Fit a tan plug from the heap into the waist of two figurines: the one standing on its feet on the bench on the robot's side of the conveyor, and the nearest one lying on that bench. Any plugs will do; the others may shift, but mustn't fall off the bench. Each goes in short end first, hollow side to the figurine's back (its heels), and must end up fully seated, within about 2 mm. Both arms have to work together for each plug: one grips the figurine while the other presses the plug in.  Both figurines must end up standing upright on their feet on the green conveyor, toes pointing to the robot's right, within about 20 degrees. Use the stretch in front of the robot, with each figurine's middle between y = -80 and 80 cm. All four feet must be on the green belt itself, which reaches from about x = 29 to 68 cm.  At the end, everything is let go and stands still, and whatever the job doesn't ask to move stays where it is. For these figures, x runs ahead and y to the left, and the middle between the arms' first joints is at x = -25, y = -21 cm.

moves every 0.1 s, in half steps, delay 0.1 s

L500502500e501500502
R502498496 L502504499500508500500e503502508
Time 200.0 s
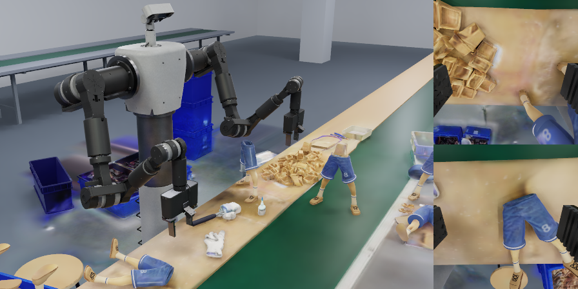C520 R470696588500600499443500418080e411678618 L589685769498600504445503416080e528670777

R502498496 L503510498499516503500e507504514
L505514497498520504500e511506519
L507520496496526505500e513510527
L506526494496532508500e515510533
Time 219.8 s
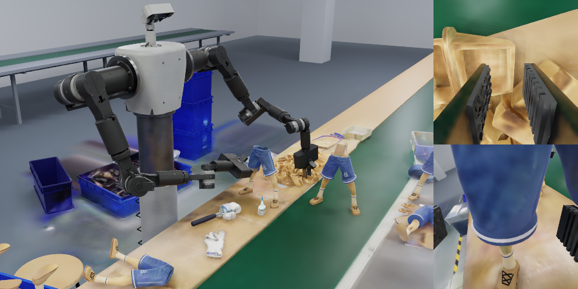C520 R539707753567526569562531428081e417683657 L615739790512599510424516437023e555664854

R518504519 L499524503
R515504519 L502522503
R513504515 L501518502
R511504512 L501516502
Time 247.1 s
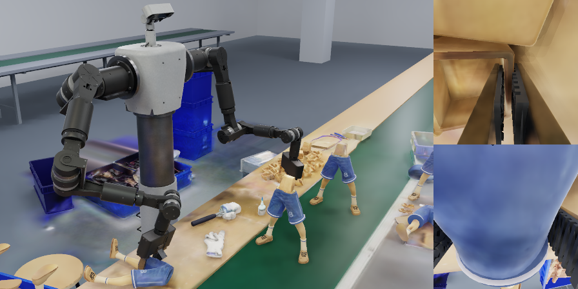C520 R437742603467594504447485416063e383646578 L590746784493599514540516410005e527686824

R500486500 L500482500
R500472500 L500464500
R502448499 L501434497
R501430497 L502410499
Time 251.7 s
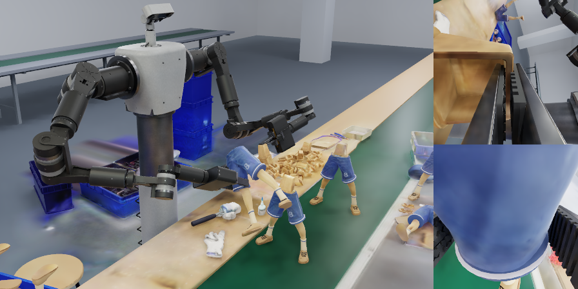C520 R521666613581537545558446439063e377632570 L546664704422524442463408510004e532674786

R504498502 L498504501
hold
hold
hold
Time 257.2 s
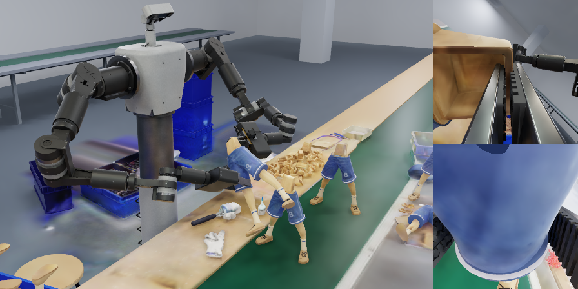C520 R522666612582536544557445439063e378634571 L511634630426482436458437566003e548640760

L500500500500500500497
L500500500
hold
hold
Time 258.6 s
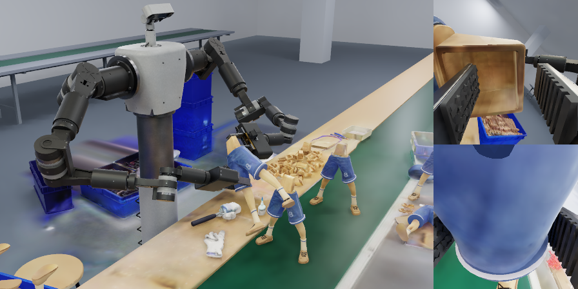C520 R522666613582536545558445439063e378634571 L513635630426482435457438566043e549639760

L521488517500500500525
L531472528500500500525
L540468534500500500521
L542468534499500498510e542484537
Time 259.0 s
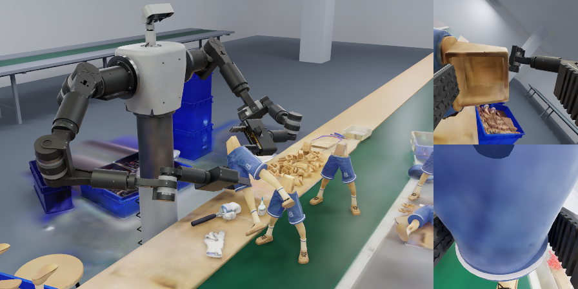C520 R522666613582536545558445439063e378634571 L518632635426481435458437566073e553639765

L525482519e528486524
L509498506
hold
hold
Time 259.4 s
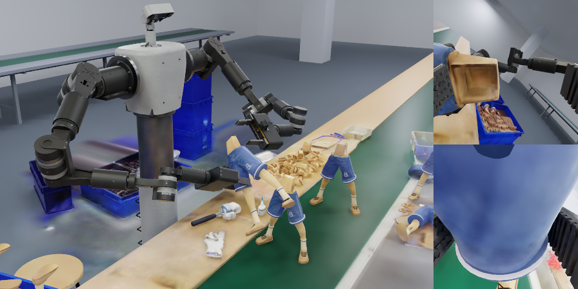C520 R522666613582536545558445439063e378635571 L523628638426482435457438566080e558637768

hold
R503506498501500502490e504504502
R509518492506500506490e513508505
R515536487511500509490e524514508
R522552483516500516490e537520511
R527564482521500520490e548524518
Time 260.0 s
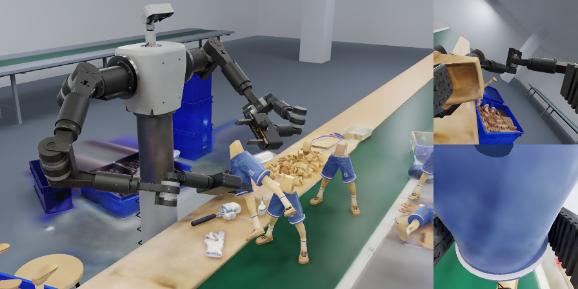C520 R524671611579538547561452437063e381637573 L523628638426482435458438566080e558637768

R530570484523500520490e556528522
R528576488527500523490e564530527
R528576495531500525490e569530531
R526574502533500524490e572528536
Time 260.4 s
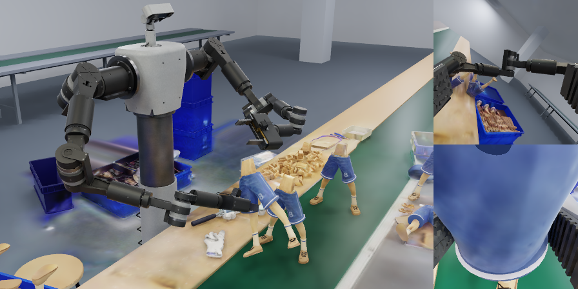C520 R529687607573541555567476430063e392642577 L523628638426482435457438566080e558637768

R521566510535498523490e572528538
R515562514535498520490e571524541
R515552519534500518490e568522543
R510546525533498516490e564518544
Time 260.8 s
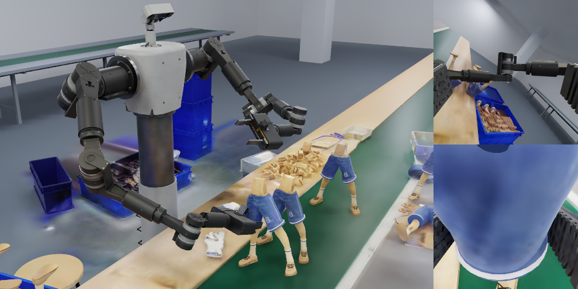C520 R532700608566537566569506428063e406647585 L523628638426482435457438566080e558637768

R508534526531498513490e558514540
R505526525525500512490e548512535
R503520522520500508490e536510529
R501512516515500504490e528506524
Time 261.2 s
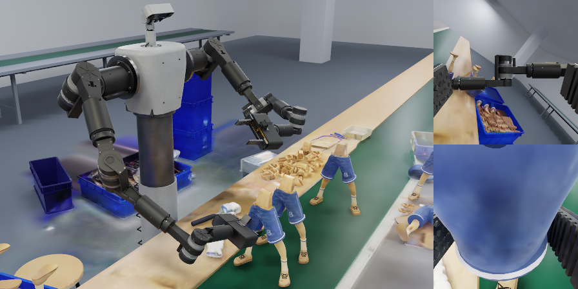C520 R533707613562529573568527432063e417650592 L523628638426482435457438566080e558637768

R502508511508500504490e517504515
R501502504e507500507
hold
hold
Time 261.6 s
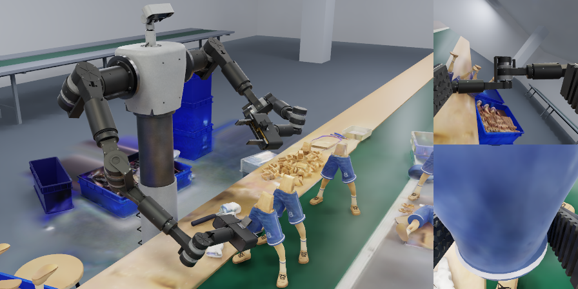C520 R533708614561527574567533433063e420651595 L523628638426482435457438566080e558637768

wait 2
R500502500
R501504502
R499506503
R500506500
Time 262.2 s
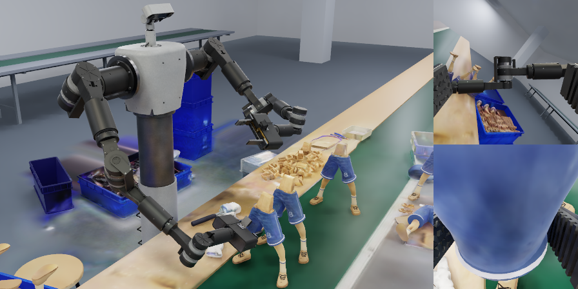C520 R533709614561527574567532433063e420651595 L523628638426482435458438566080e558637768

R500506500
R500506500
R500504500
R500500500
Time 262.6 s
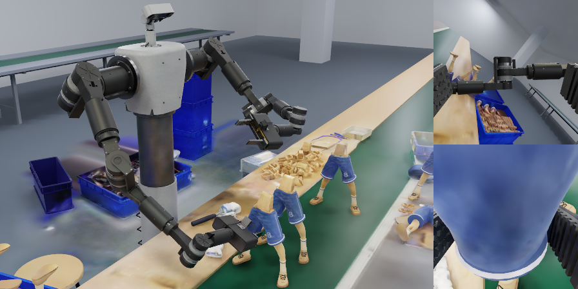C520 R533709615561526575568531433063e421651596 L523628638426482435458438566080e558637768

hold
hold
hold
R500502500500500500517
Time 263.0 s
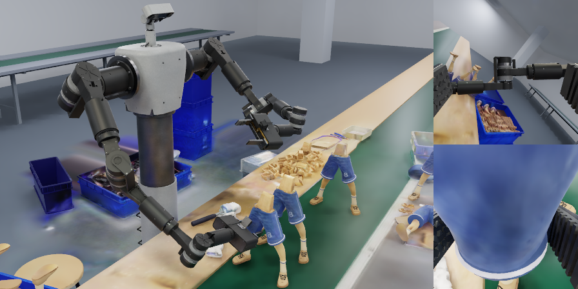C520 R533709615561527575567532433063e421651596 L523628638426482435458438566080e558637768

R500500500500500500517
R500500500500500500513
hold
hold
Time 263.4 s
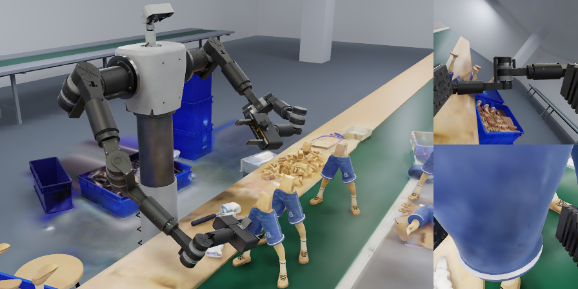C520 R533709615561527574567532433079e421651596 L523628638426482435458438566080e558637768

hold
R492492488
R483482478
R472468459
R463460445
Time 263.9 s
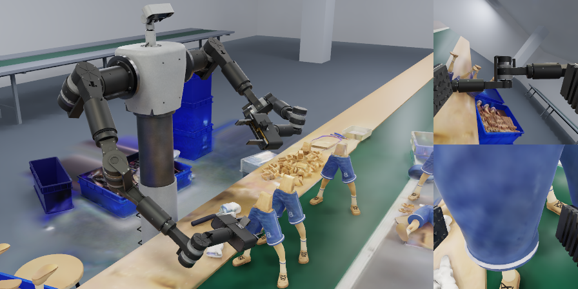C520 R531707612561526575567532433079e418650593 L523628638426482435458438566080e558637768

R459458439
R458456441
R475474464
R492494484
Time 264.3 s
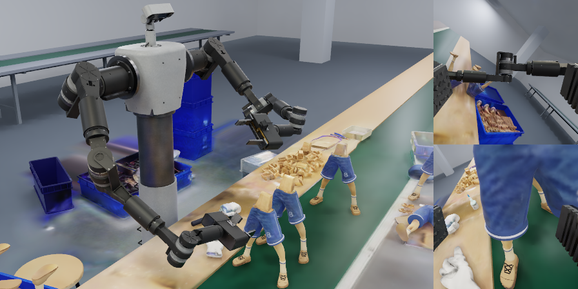C520 R523698601561526574567532433079e411646586 L523628638426482435458438566080e558637768

hold
hold
hold
hold
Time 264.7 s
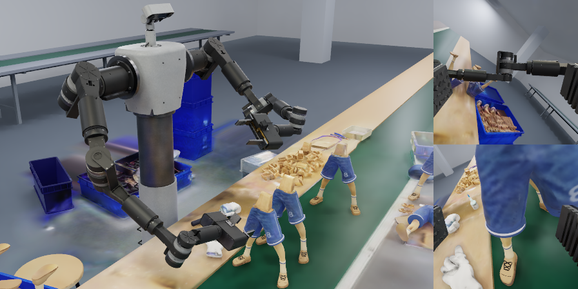C520 R523698600562526574567532433079e410646585 L523628638426482435458438566080e558637768

hold
hold
hold
hold
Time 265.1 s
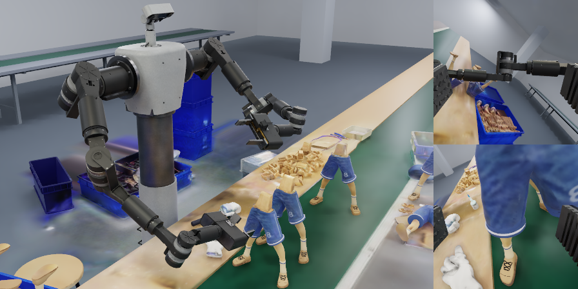C520 R523698600561526574567532433079e410646585 L523628638426482435457438566080e558637768

hold
hold
hold
hold
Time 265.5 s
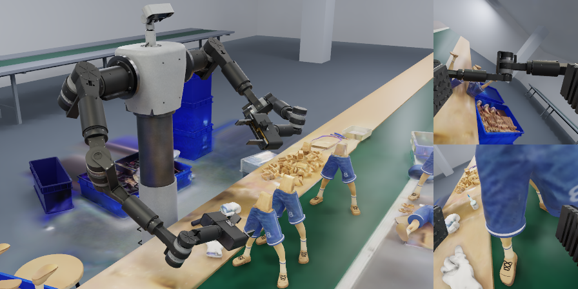C520 R523698600561526574567532433079e410646585 L523628638426482435457438566080e558637768

hold
hold
hold
hold
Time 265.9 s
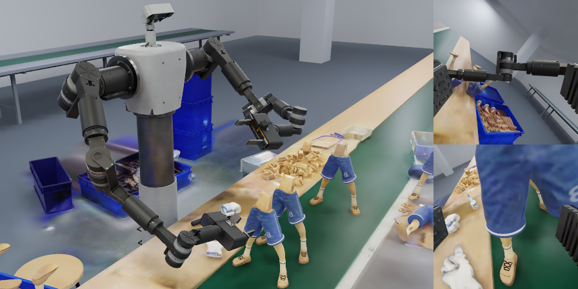C520 R523698600561526574567532433079e410646585 L523628638426482435457438566080e558637768

done
